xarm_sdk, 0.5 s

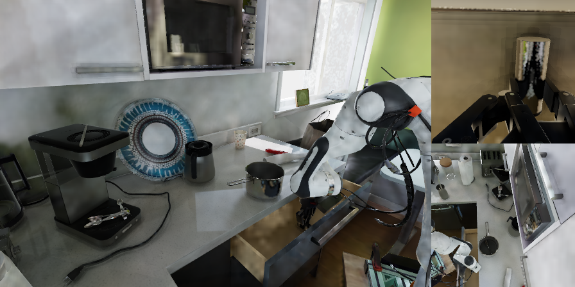R 307 -364 -148, 0 0 -100, 46 89 0, 33. Camera 323 539 561, 40 -84 -36, -90 -43 0
arm.set_servo_cartesian([306.9, -364.4, -147.8, -179.9, -0.2, 152.9])
arm.set_gripper_position(318)

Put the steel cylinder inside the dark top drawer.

arm.set_servo_cartesian([306.7, -364.2, -145.9, -179.9, -0.1, 152.9])
arm.set_gripper_position(445)
